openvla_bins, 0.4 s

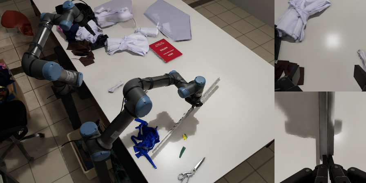R 432 114 1816, 4 61 79, -74 -51 43, 4. L -355 -469 1867, 40 39 83, 52 65 -55, 88. Camera 1566, 0 -63 -77

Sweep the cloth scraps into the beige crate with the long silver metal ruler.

126 139 151 130 126 123 0 128 128 128 128 128 128 255
